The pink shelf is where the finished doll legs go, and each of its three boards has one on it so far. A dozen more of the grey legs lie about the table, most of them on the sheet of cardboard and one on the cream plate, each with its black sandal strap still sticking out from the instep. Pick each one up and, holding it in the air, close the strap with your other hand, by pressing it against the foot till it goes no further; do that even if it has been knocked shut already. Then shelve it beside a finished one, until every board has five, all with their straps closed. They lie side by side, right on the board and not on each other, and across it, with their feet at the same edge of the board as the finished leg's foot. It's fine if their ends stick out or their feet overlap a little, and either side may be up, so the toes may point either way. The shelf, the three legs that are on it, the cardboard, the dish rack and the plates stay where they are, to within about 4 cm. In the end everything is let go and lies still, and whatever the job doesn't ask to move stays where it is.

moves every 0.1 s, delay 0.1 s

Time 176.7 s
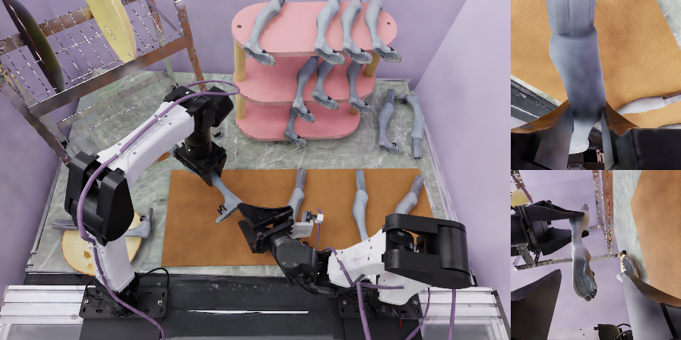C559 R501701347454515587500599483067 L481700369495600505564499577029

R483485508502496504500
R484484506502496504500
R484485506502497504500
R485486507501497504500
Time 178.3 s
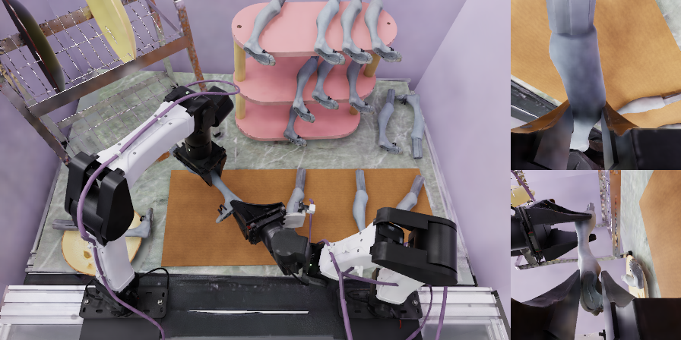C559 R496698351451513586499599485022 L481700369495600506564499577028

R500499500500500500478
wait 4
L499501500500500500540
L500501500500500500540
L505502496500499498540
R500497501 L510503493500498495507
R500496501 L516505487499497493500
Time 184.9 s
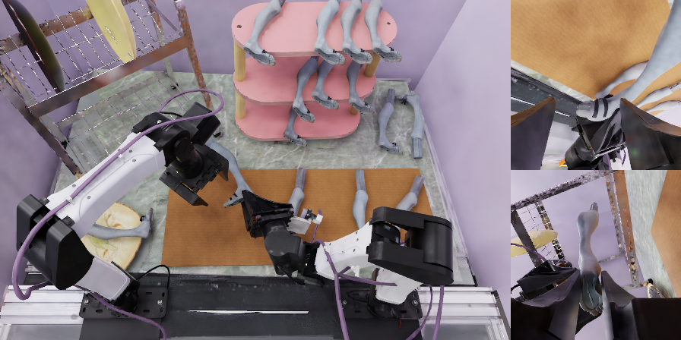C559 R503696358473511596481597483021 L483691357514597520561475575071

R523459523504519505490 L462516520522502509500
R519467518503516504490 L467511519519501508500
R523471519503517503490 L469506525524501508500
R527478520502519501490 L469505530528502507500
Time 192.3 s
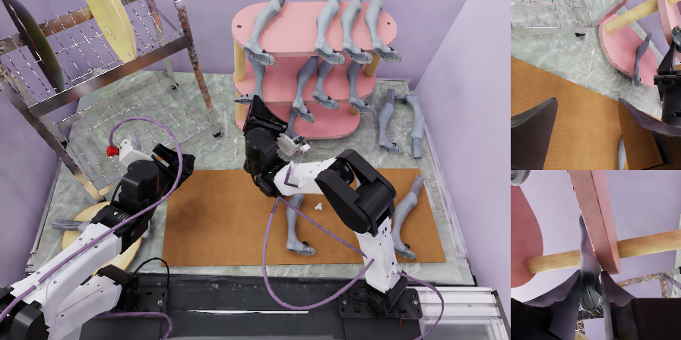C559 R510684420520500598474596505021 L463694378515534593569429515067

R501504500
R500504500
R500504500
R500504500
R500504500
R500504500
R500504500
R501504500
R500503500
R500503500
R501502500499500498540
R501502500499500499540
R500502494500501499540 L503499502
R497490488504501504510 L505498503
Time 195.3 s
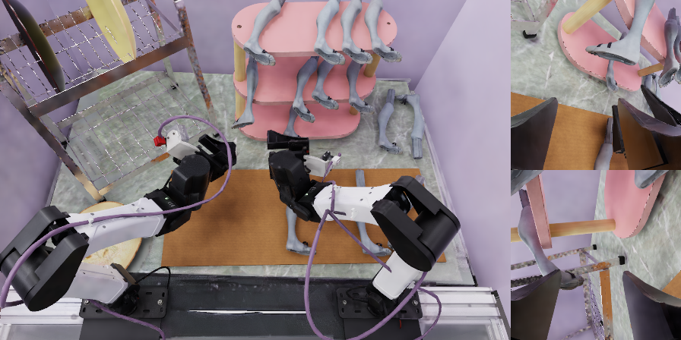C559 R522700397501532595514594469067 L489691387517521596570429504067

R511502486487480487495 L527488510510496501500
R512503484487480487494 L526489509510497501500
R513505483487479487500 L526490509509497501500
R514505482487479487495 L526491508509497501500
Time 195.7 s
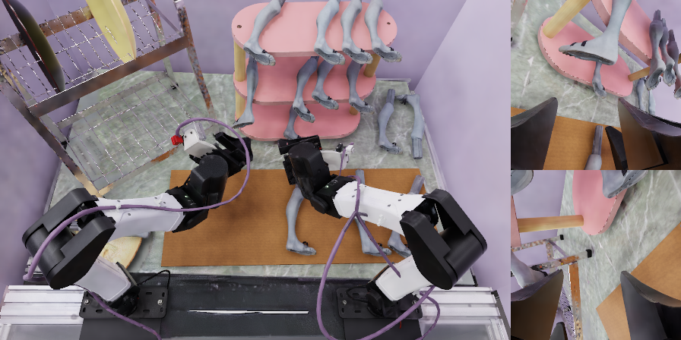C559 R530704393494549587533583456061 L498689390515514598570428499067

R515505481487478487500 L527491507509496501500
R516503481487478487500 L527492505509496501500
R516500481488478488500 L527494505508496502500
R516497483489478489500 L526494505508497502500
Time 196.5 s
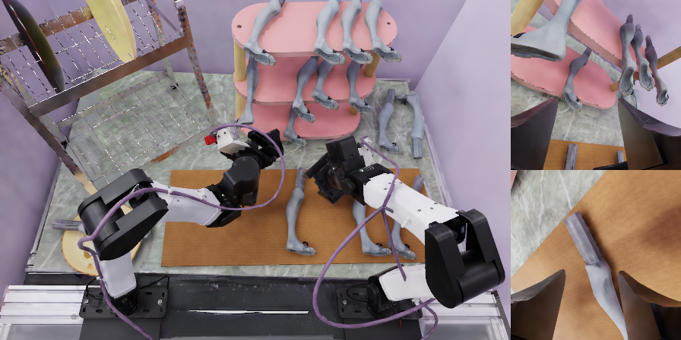C559 R550717376489583555569546444058 L515686395512500599569429491067

R521488489492477491500 L526497503507497502500
R524489489491477491500 L525498504507497502500
R526491489491476490500 L525500504506497502500
R527494490490476490500 L524501504506497502500
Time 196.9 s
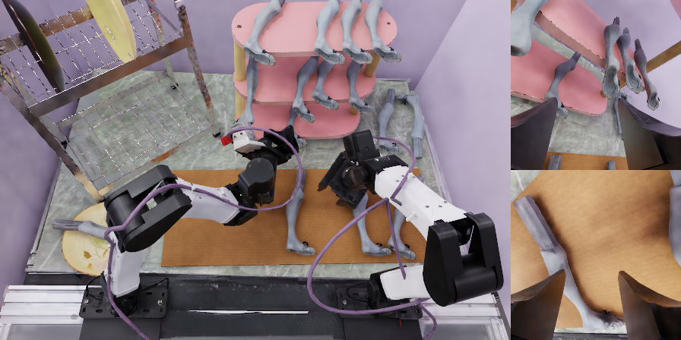C559 R560718368490592537582529451058 L524684397510493599569428488067

R528497489489476490500 L524501504505498503500
R518495498494481494500 L517503501504498503500
R518494501496483495500 L514503503503499504500
R517494504498484495500 L513504503502499504500
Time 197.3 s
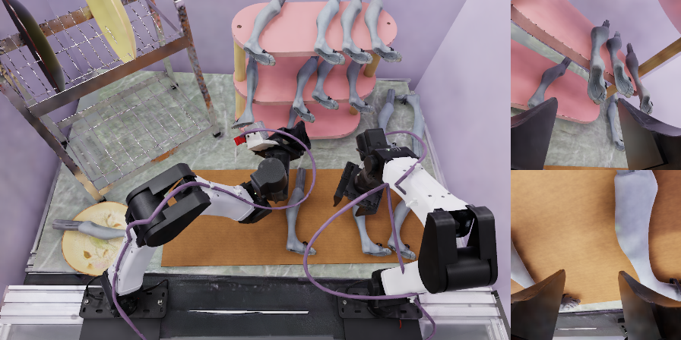C559 R570720359494598518592512463058 L530683400508488599568428486067

R518494506498485495500 L514504504502499503500
R512493511501488497500 L511507502501499504500
R510493514502490497500 L508509503500499504500
R509493516503491497500 L506509503500500505500
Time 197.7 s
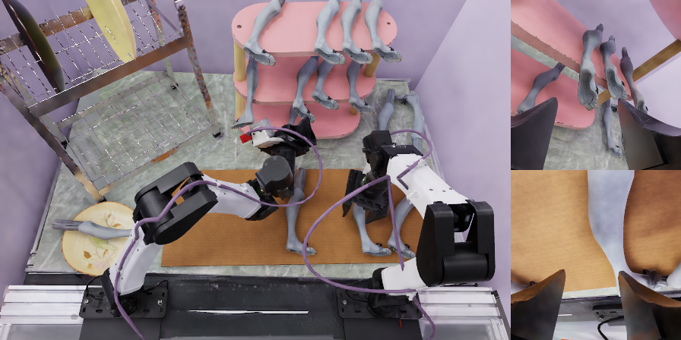C559 R575721354496600507596506473058 L533682402507485599568428484067

R510493517503492497500 L506508505500500504500
R510494518504493497500 L505509505500500505500
R510494519505494497500 L506510504500500505500
R509494520505494496500 L505510505499500505500
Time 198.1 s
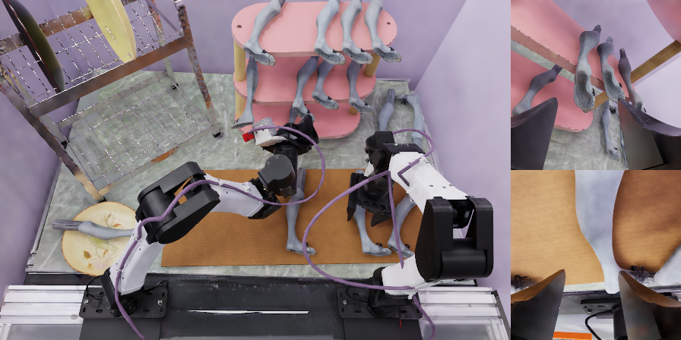C559 R578722352497600502598504479058 L534681403506484598568428484067

R509494520505494496500 L504510506499500505500
R509494520505495496500 L504509506499501505500
R508494521506496497500 L504512505499501505500
R506494523507497497500 L504514503498501506500
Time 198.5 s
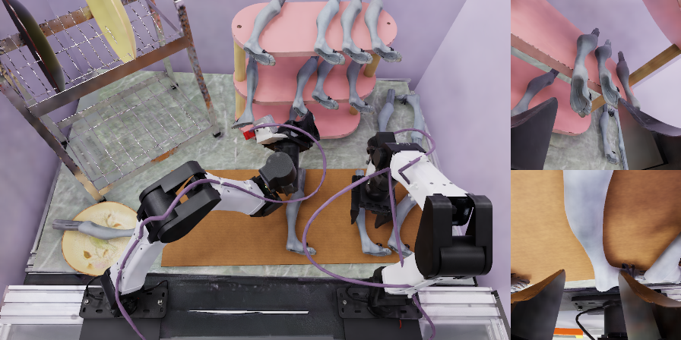C559 R580722350498600498599501483058 L534679404505483598567427484067

R503494525508498498500 L505516502498501506500
R502493526509498498500 L506514501498502506500
R501493526509499498500 L506514501498502506500
R501493526509499498500 L505514501498502506500
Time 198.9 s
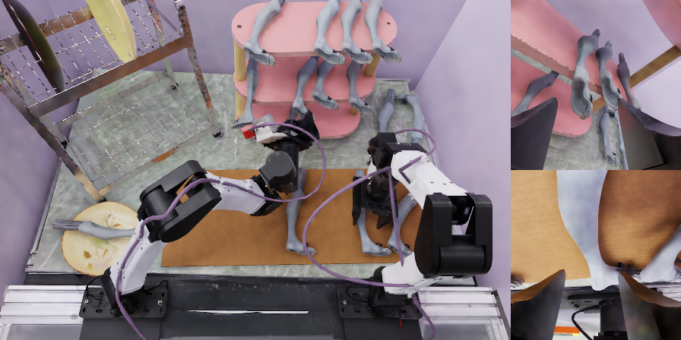C559 R581722350499600497599500484058 L534680405505483598567427484067

R501494523508499499500 L505513501498501506500
R500498515506500499500 L503510500499501505500
R499500509504500500500 L502505500500501503500
R499501505
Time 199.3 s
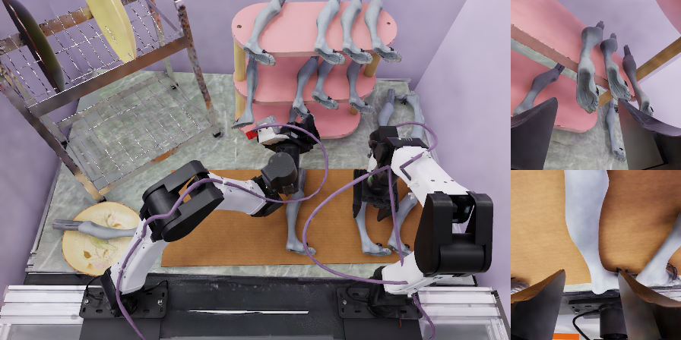C559 R582720355500600502599500485058 L536683405507485599570430484067

R499500503
hold
hold
hold
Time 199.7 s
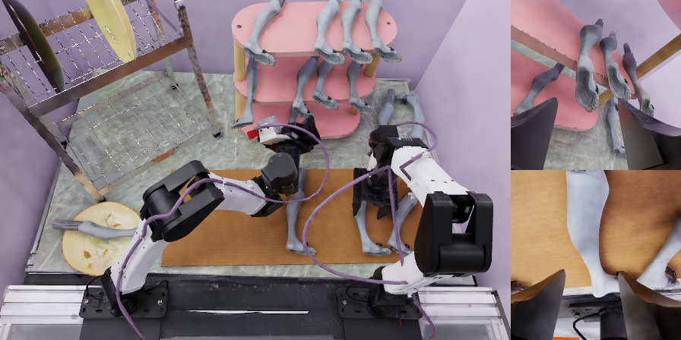C559 R582720356500600504599500485058 L536683405508485598571431483067

hold
L500500506
L500500513
L501499518
L501498520
L502498515
L504499511
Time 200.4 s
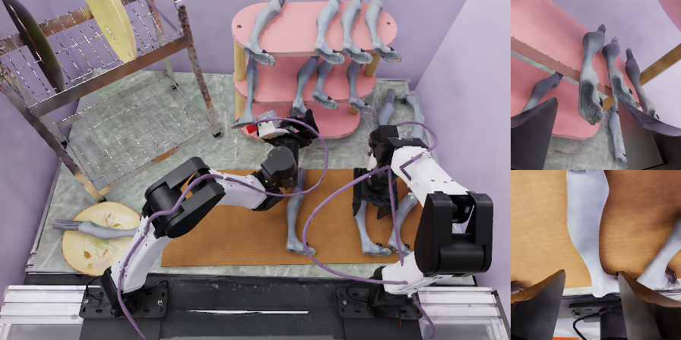C559 R582720356500600504599500485058 L535683410507484598571431484067

L504499508
L504499509
L503500507
L502499508
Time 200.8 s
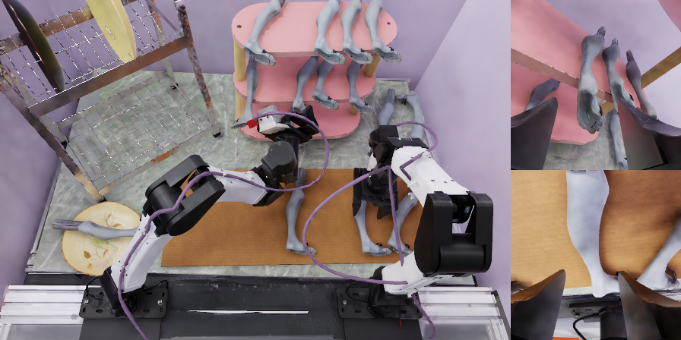C559 R582720356500600504599500485058 L536683413507484598571432483067

L502499508499501497500
L503499506
L502499505499500497500
L502500503
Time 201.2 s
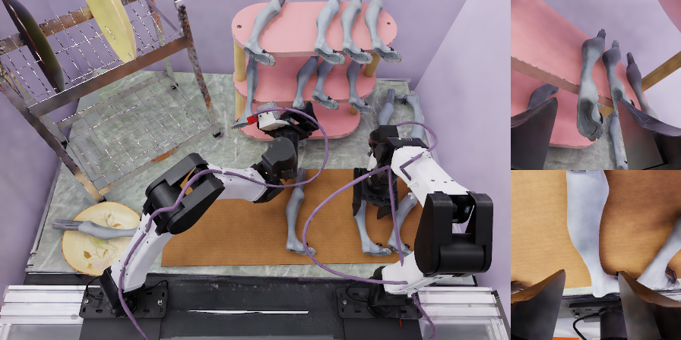C559 R582720356500600504599500485058 L535682415507484598571432483067

L503500501
L502500501
L502500501500500498460
L502500500500500498460
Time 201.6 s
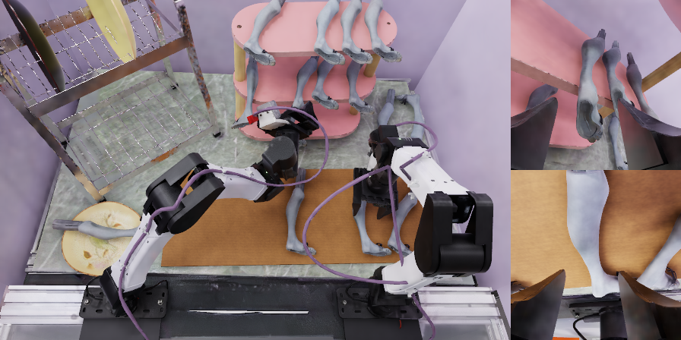C559 R582720356500600504599500485058 L536682415507484598571431484061

L501501500500500499460
L500500500500500499471
L500499499500500499476
L500498500500500499479
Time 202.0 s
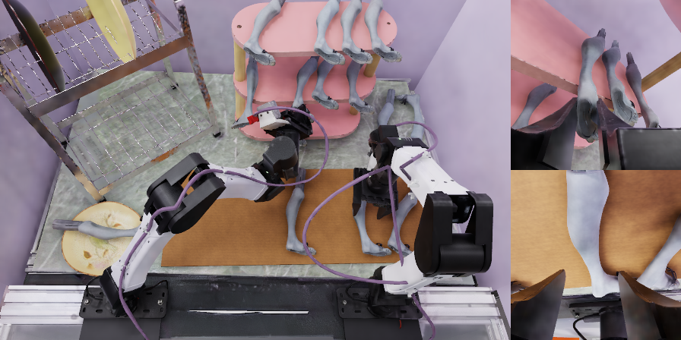C559 R582720356500600504599500485058 L536683415507484598570431484021

L500498500500500500479
L499498500500500500479
L500498500
L499499500
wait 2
L500497500497500496490
L500494501495500492490
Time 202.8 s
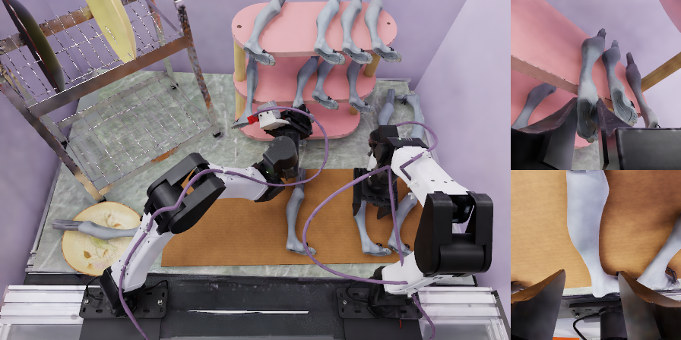C559 R582720356500600504599500485058 L536683415507484598570430484021

L500492503492500487490
L499490503491499483490
L498489506491499481490
L498489507491499480490
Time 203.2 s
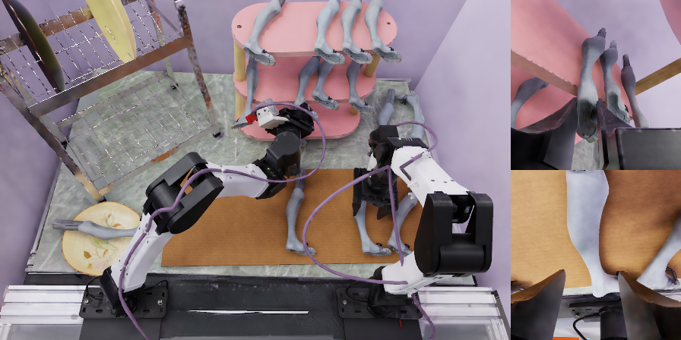C559 R582720356500600504599500485058 L538682416506489599560421488021

L497490506494499486490
L495491506495498488490
L495493506496498490490
L494493506497498492490
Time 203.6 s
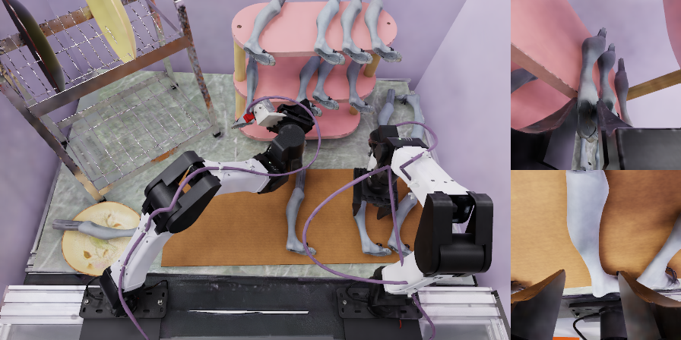C559 R582720356500600504599500485058 L539682418505495600548412493021

L494494506498498494490
L494496506499498497490
L494497505
L494498505
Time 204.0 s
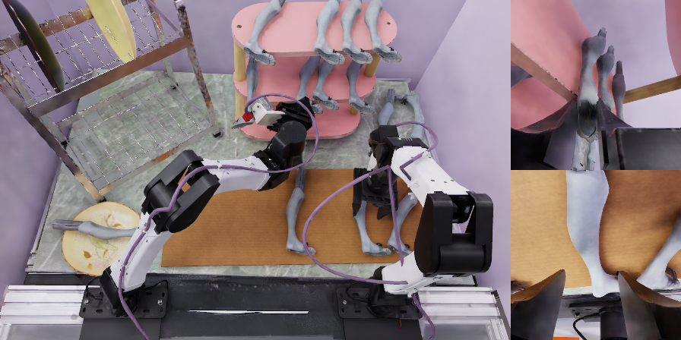C559 R582720356500600504599500485058 L538681419504497600543410496021

L495499504
L495498503
L496498503
L496499503
L496499503
L496499502
L496499502
L497499502
L497499502
L497499501
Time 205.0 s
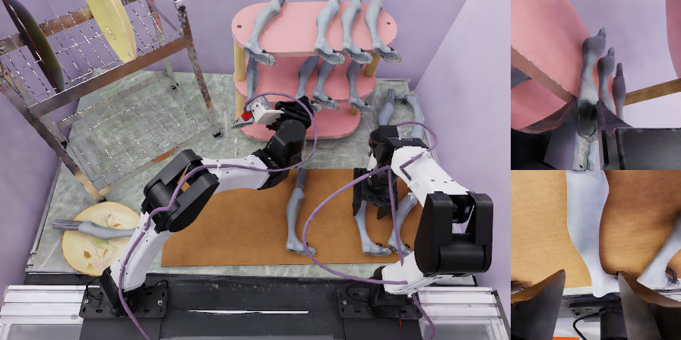C559 R582720356500600504599500485058 L538681420503497600543410496021

hold
hold
hold
L500499499500500500540
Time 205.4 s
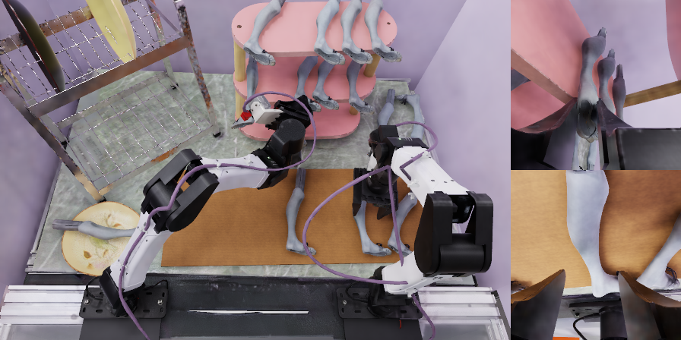C559 R582720356500600504599500485058 L537681421503497600543410496021

L500499499500500500540
L499499493501499500540
L500499486501499499510
L500500475501499500506
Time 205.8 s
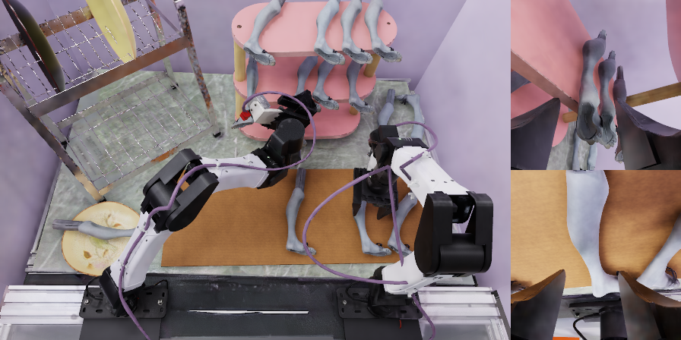C559 R582720356500600504599500485058 L537681421502497600543410497063

L499500467
L501496455502501505500
L501489448504502508500
L500487456504501508500
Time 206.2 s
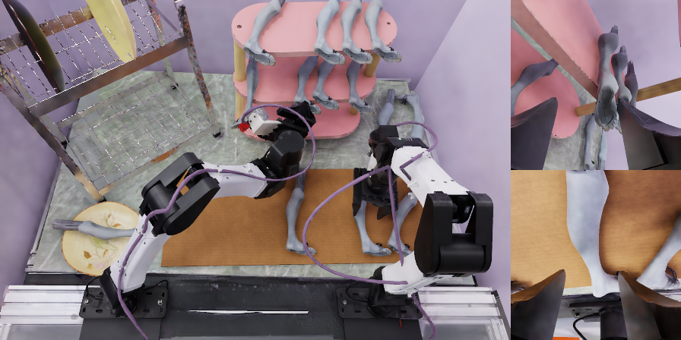C559 R582720356500600504599500485058 L535686414501499600547412499067

L496488465505501513500
L493490473505502518500
L489493477504502522500
L489492479505502524500
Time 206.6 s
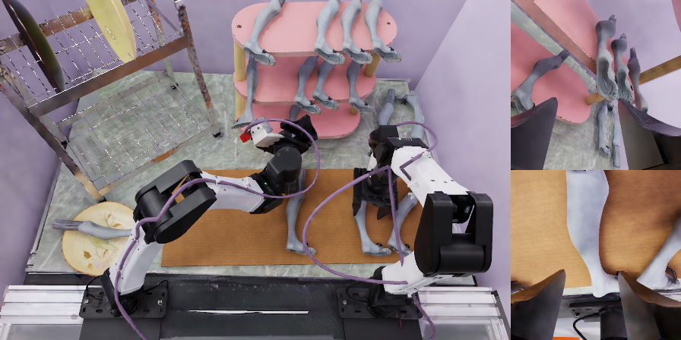C559 R582720356500600504599500485058 L534686404502496600560420496067

L491489480505502524500
L492490481505503524500
L492492482505503525500
L491492483506504526500
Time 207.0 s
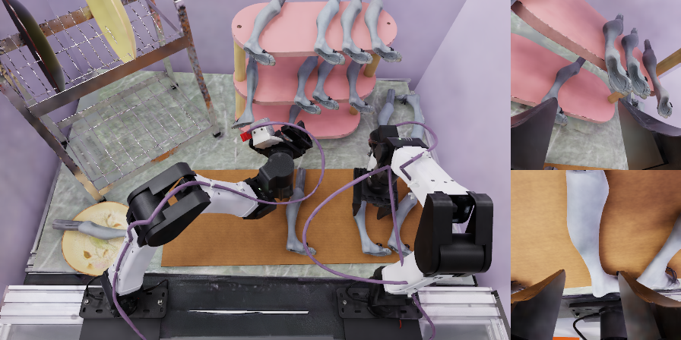C559 R582720356500600504599500485058 L529686401503494600577437494067

L492492484506504527505
L493491484507505528505
L493490484507505528506
L492490484507505528500
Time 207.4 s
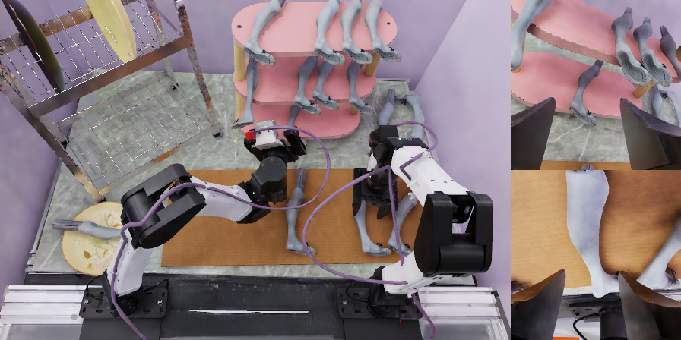C559 R582720356500600504599500485058 L524687399505492600591460492072

L492490485508505528500
L492490486508505528500
L491491486508505528500
L491491487508505528500
